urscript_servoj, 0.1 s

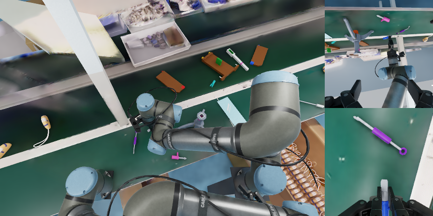R joints -17 -113 -106 -52 90 312, 291 117 49, 0 1 -100, 86 51 0, 15. L joints -191 -137 -44 -156 137 24, -50 -188 296, 82 49 -30, -48 87 11, 88. Camera -80 39 1008, 46 1 -89, -1 -100 -2
servoj([-0.2936, -1.9658, -1.8577, -0.9044, 1.5700, 5.4506]) # right
rq_move(212) # right
servoj([-3.3327, -2.3859, -0.7625, -2.7202, 2.3865, 0.4236]) # left
rq_move(0) # left

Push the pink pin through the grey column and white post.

servoj([-0.2478, -1.9634, -1.9009, -0.8653, 1.5690, 5.5336]) # right
rq_move(254) # right
